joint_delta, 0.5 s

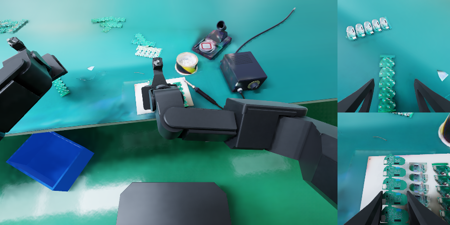R joints -44 6 85 -102 -40 -78 52, 530 70 47, 66 23 -71, 21 -97 -12, 36. L joints 30 -47 -35 94 61 66 -47, 605 443 58, 55 33 -77, 63 -76 13, 61. Torso joints 100. Base. Camera 219 26 460, 50 0 -87, 0 -100 0

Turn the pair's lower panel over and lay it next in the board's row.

R490484537529567478552494 L516500457467474510494501 B500500500
